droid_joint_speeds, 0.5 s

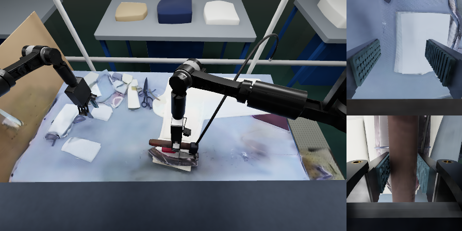R joints -18 99 -50 81 84 155, 397 -14 91, -12 1 -99, -99 11 12, 30. L joints 15 61 -36 92 -75 91, 612 425 52, 0 0 -100, 99 -16 0, 59. Torso joints 351. Base. Head 0 57. Camera 112 -1 771, 55 0 -84, -1 -100 -1

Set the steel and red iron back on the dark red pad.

[0.07, -0.04, -0.07, 0.06, 0.04, 0.03, 0.80, 0.00, 0.00, 0.00, 0.00, 0.00, 0.00, 0.29, 0.000, 0.000, 0.000, 0.000, 0.00, 0.00]
